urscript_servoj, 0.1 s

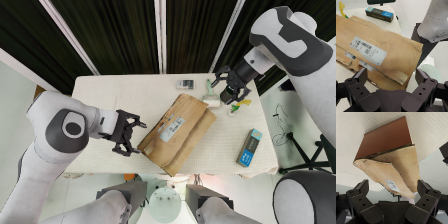R joints -11 9 2 -109 27 88 -5, 484 -208 295, -37 53 -76, -83 -56 1, 85. L joints 21 -44 -20 -161 -55 98 78, 285 92 288, -7 -66 -75, -99 11 0, 85. Camera 178 -16 864, 36 3 -93, 6 -100 -1
servoj([-0.2003, 0.1516, 0.0399, -1.9018, 0.4795, 1.5321, -0.0797]) # right
rq_move(0) # right
servoj([0.3677, -0.7752, -0.3446, -2.8158, -0.9559, 1.7135, 1.3655]) # left
rq_move(0) # left

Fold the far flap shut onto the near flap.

halt
